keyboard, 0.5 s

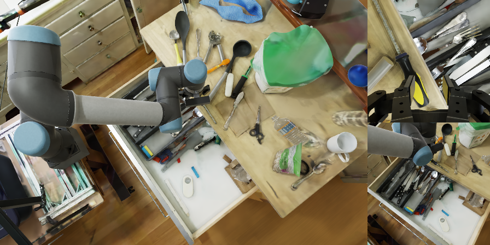R 37 1125 351, -1 100 1, -98 -1 -17, 36. Camera 1410, 0 98 21, 100 0 0

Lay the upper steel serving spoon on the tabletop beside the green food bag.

> a22 f6 s46 i1 e35 x17
